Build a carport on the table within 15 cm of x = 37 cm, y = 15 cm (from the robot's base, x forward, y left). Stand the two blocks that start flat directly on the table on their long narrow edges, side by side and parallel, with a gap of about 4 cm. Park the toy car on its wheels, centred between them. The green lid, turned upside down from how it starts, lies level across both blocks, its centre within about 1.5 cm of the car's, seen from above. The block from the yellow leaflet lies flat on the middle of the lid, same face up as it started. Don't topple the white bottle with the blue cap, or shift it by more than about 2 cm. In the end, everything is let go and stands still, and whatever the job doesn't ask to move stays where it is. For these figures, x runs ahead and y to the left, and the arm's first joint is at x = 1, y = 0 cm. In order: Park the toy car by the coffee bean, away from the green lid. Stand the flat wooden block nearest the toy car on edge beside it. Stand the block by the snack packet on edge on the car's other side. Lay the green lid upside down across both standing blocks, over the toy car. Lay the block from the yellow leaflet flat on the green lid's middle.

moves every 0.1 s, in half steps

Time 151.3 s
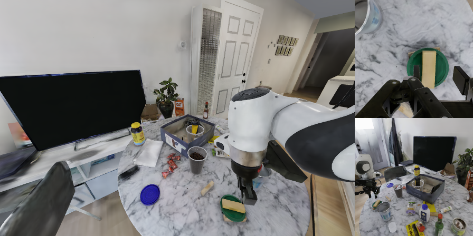C526 R553603306517598495476500403050e620451293

done
